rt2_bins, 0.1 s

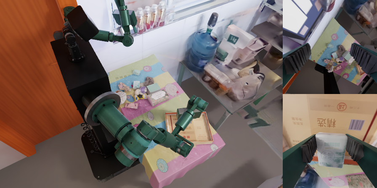R 488 -263 57, 9 0 -100, -92 37 -9, 53. L 397 434 397, 28 -1 -96, 60 -78 18, 80. Camera -75 -649 1230, 27 52 -81, 89 -46 0

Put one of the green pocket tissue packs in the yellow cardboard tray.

0 128 128 128 128 128 128 216 128 128 128 128 128 128 0
